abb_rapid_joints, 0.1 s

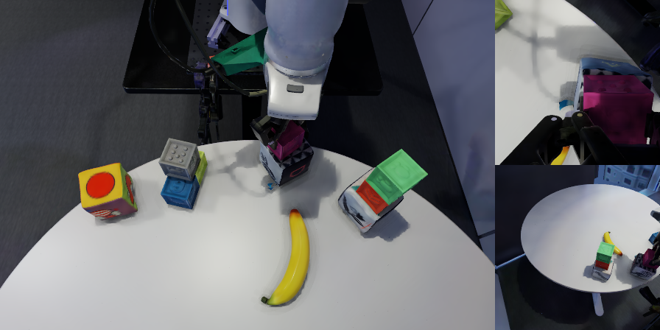R joints 3 5 3 -164 -1 169 -30, 355 42 108, 0 0 -100, -62 78 0, 49. Camera 673 -19 615, -45 -1 -89, -2 100 0
MoveAbsJ [3.0,5.2,3.3,-163.6,-0.7,168.8,-30.4], vmax, fine, tool0;
g_MoveTo 49.0;

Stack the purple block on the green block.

MoveAbsJ [3.1,-2.1,4.2,-164.0,1.1,162.0,-31.1], vmax, fine, tool0;
g_MoveTo 8.7;
